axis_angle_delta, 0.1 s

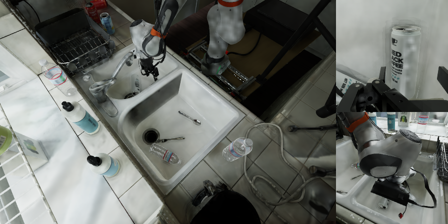R 401 -158 -90, 0 22 -98, -13 97 22, 76. Camera 737 434 723, -28 -36 -89, -78 62 0

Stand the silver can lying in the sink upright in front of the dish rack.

position: 0.3 0.6 -2.6; rotation: 0.94 0.00 0.35 1.0; gripper: 7.6
